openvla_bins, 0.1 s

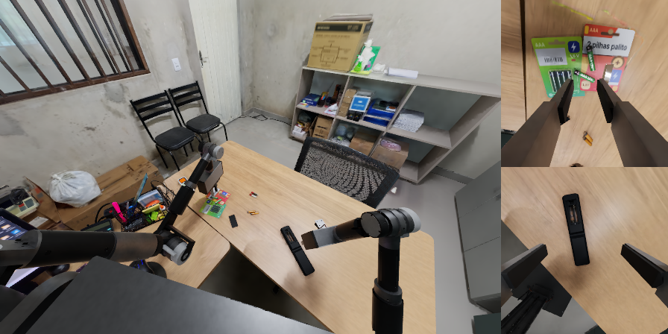R 233 263 587, -7 50 86, 98 -14 16, 82. L -190 131 857, -1 72 69, 38 -63 67, 25. Base. Head 14 43. Camera 766, 0 -73 -68

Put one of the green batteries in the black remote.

128 128 128 128 128 128 255 122 133 135 127 120 122 77 128 128 128 128 128
